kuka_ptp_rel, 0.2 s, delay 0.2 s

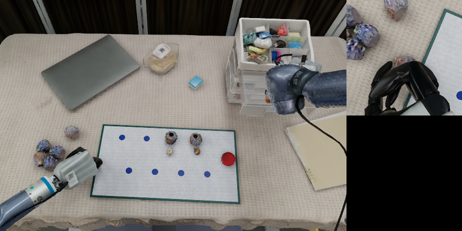R joints 80 -60 5 -94 46 61 -65, 472 -332 187, -3 21 -98, 89 -45 -12, 37, tips -17 94 116, -31 128 135, -30 80 81, -46 82 72, -61 84 62. L joints -34 -95 33 -62 88 87 51, 322 259 17, 35 13 -93, 34 -94 0, 48, tips 24 93 118, 42 135 132, 35 83 74, 52 79 71, 66 78 58. Camera 9 -4 871, 49 -1 -87, 0 -100 1

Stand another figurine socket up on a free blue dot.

R: GRIP(43.0)
L: PTP_REL {A1 -0.02, A2 -0.01, A3 -0.04, A4 0.03, A5 -0.05, A6 -0.03, A7 -0.10}
L: GRIP(0.0)
